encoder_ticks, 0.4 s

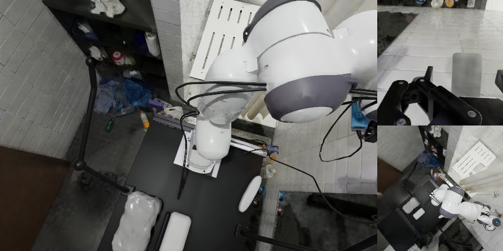R joints -76 1 7 -131 -9 146 24, 189 -544 684, 1 -25 -97, 100 4 0, 84. Camera -220 14 1390, 29 9 -95, 31 -95 0
1179,2060,2122,557,1947,3706,2320,84

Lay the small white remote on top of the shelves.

1189,1994,2127,504,1958,3691,2325,84
